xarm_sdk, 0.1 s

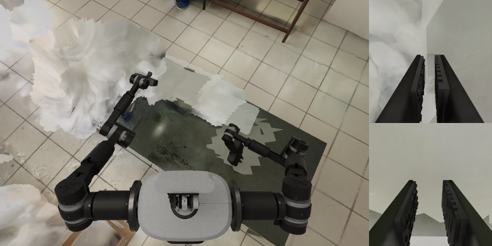R 300 -359 20, -19 -46 -87, 91 -41 1, 20. L 842 237 120, 53 -23 -82, -39 -92 1, 8. Camera -30 -4 1414, 39 1 -92, 0 -100 -1
right.set_servo_cartesian([299.8, -359.3, 20.1, 179.4, 29.7, 65.8])
right.set_gripper_position(216)
left.set_servo_cartesian([842.3, 236.5, 119.7, 179.5, -35.1, -22.7])
left.set_gripper_position(88)

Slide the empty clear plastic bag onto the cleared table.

right.set_servo_cartesian([287.2, -351.3, 19.9, 179.8, 29.6, 66.1])
right.set_gripper_position(222)
left.set_servo_cartesian([842.2, 236.6, 119.4, 179.4, -35.1, -22.7])
left.set_gripper_position(0)
